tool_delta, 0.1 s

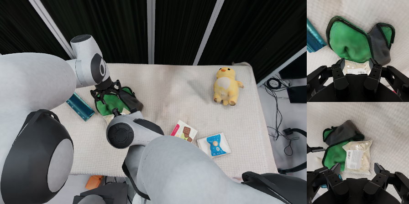R -137 758 198, -17 92 35, 39 39 -84, 85. L -195 765 319, 13 95 -28, 90 0 43, 61. Camera 851, 1 93 37, 100 -1 0

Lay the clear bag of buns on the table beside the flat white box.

R500506539503502500500 L505501534500500501479
